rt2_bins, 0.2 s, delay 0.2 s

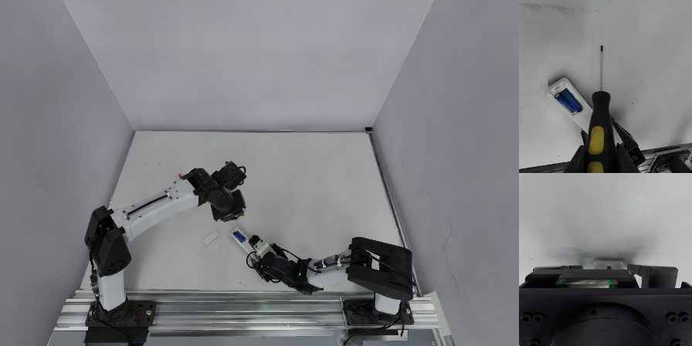R 180 -31 14, 56 51 -66, -70 72 -3, 60. L 273 41 148, 7 -33 -94, 28 -90 34, 24. Camera -116 -25 964, 56 -1 -83, -1 -100 0

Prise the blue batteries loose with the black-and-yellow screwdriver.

0 122 118 137 124 129 126 95 136 131 122 132 104 111 255
